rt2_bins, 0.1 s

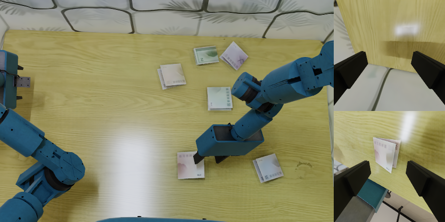R 284 -97 69, -24 39 -89, 13 -89 -43, 59. L 467 428 99, 30 2 -95, -95 1 -30, 72. Camera 66 5 1229, 28 1 -96, 4 -100 0

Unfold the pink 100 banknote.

0 127 129 126 128 129 126 49 128 128 128 128 128 128 0
